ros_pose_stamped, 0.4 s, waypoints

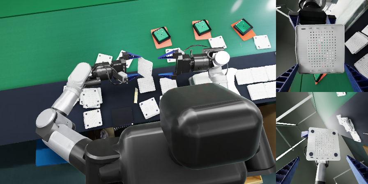R 376 -65 263, 18 97 -14, -52 -3 -86, 103. L 407 37 237, 7 -97 -23, -61 14 -78, 100. Camera 74 106 1022, 24 -5 -97, -17 -99 1
right_pose: {position: {x: 0.3757, y: -0.0651, z: 0.2630}, orientation: {x: -0.708, y: 0.260, z: 0.113, w: 0.646}}
right_gripper: {position: 0.1034}
left_pose: {position: {x: 0.4068, y: 0.0373, z: 0.2367}, orientation: {x: 0.274, y: -0.736, z: 0.594, w: 0.175}}
left_gripper: {position: 0.1004}

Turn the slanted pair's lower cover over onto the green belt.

right_pose: {position: {x: 0.3736, y: -0.0598, z: 0.2659}, orientation: {x: -0.703, y: 0.258, z: 0.121, w: 0.652}}
left_pose: {position: {x: 0.4124, y: 0.0266, z: 0.2401}, orientation: {x: 0.251, y: -0.725, z: 0.618, w: 0.173}}
left_gripper: {position: 0.0898}
